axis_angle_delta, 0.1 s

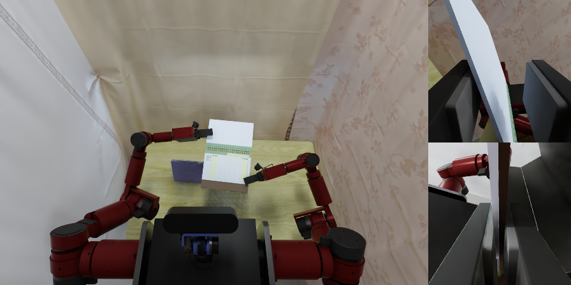R 304 -155 315, -26 95 -16, 38 -5 -92, 4. L 493 -3 386, 6 -100 7, -47 4 88, 27. Camera -97 -36 1229, 54 1 -84, 0 -100 -1

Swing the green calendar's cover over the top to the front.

right position: 0.0 0.0 0.0; rotation: -0.49 0.01 -0.87 0.1; gripper: 0.0
left position: -0.5 0.1 1.0; rotation: -0.20 -0.98 -0.07 7.6; gripper: 2.6
